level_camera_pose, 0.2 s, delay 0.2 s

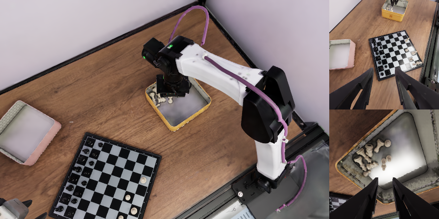R 36 676 302, 2 100 -1, 100 -2 2, 29. L -295 547 -54, 38 75 55, 83 -1 -56, 43. Camera 750, 1 94 34, 100 -2 0
R509669326502600499600498502029 L426637236538575555583499444043

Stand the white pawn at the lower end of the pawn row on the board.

R509669326500600500600500503030 L426637236538575555583498444043
